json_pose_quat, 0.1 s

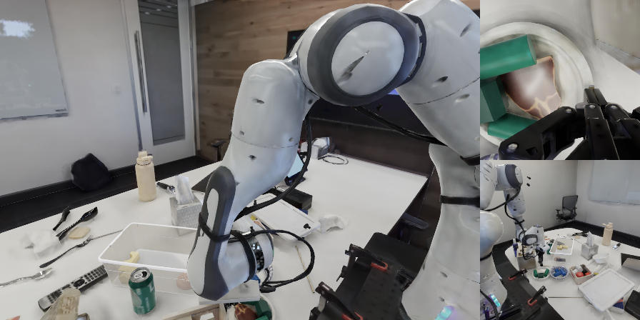R 420 213 39, -1 0 -100, 67 75 0, 3. Camera 79 545 657, 63 -70 -35, -74 -68 3
{"arm": {"position": [0.420, 0.213, 0.039], "rotation": [0.003, -0.357, -0.934, 0.001], "gripper": 0.003}}

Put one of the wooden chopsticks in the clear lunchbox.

{"arm": {"position": [0.419, 0.214, 0.057], "rotation": [0.003, -0.358, -0.934, 0.001], "gripper": 0.000}}
